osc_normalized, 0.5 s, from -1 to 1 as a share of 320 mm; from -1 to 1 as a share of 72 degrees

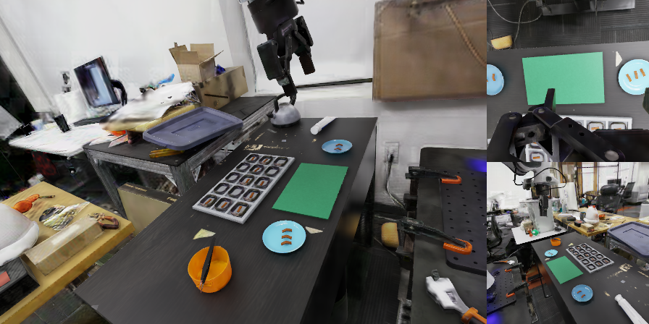R 404 52 325, -20 -14 -97, 7 98 -16, 88. Camera 225 530 450, 54 -70 -47, -84 -50 -22

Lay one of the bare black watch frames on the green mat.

[0.212, -0.160, -0.131, 0.044, -0.059, 0.010, -0.32]
